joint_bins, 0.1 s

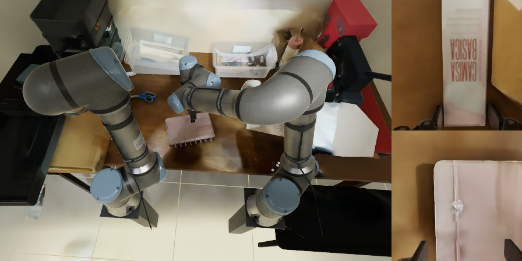R joints -40 -113 -104 -63 97 124, 423 37 57, -20 -5 -98, -94 -25 21, 88. L joints -59 -106 -127 -36 90 207, 456 423 9, 1 1 -100, -6 100 0, 58. Camera -190 -12 978, 50 2 -87, 6 -100 1

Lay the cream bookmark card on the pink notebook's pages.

128 128 128 128 128 128 255 128 128 128 128 128 128 141
